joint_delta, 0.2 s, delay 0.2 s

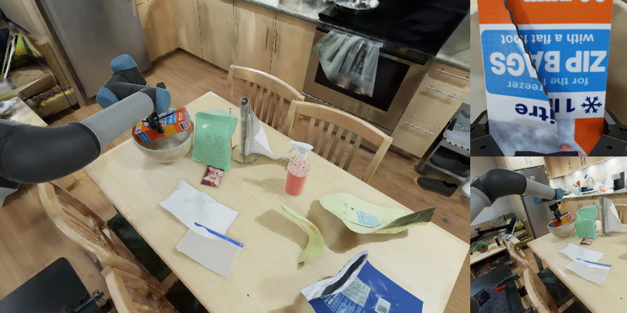R joints -152 -28 47 -114 -105 70, 734 470 150, 20 -18 -96, -68 -74 0, 74. Camera 298 -327 917, 49 45 -75, 67 -74 0

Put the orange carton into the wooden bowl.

R501518512472499506460
